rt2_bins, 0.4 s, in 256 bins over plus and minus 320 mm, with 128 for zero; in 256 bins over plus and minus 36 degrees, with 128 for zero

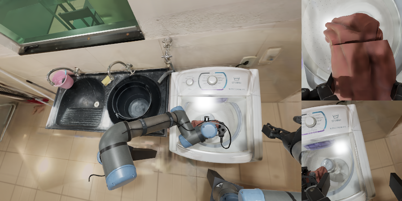R 369 -434 437, 50 2 -87, 0 -100 -2, 87. L 368 -178 40, 20 4 -98, -97 -16 -20, 72. Camera 192 -156 1120, 23 35 -91, 30 -91 -28

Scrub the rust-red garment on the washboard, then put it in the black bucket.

0 128 128 128 128 128 128 0 127 128 136 128 128 128 160
